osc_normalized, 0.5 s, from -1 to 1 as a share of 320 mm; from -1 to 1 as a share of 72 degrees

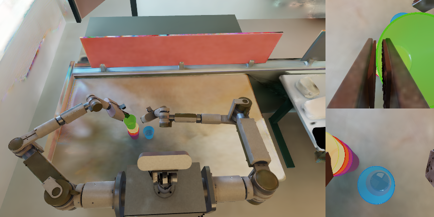R 516 77 218, 37 34 -86, 52 -85 -11, 84. L 512 211 254, 14 -49 -86, -86 -49 13, 4. Camera -141 16 1335, 54 -3 -84, -4 -100 1

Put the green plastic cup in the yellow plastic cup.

[0.000, 0.000, 0.000, 0.000, 0.000, 0.000, -1.00, -0.008, 0.001, -0.146, 0.000, -0.001, 0.000, 1.00]
